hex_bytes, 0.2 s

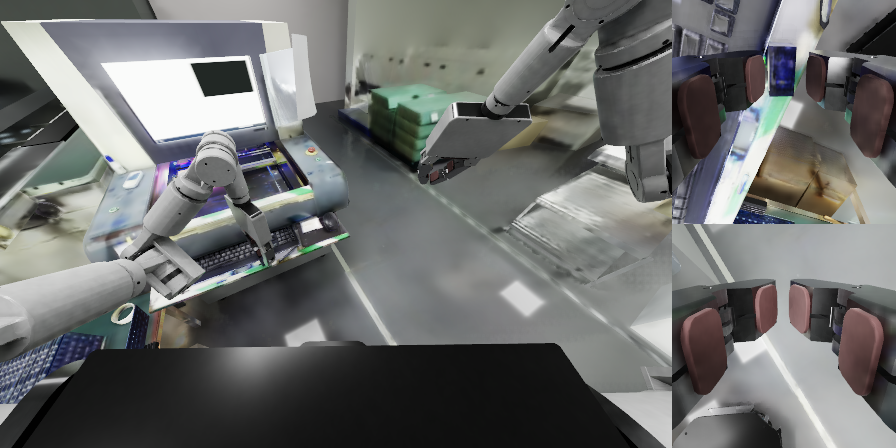R 314 366 537, 4 88 47, 99 1 -10, 23. L -273 643 400, -3 100 -3, 73 0 -68, 45. Base. Camera 919, 1 74 67, 100 -1 0

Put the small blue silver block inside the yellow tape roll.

800800800800800800C6A80880389D8008008008CA800800800
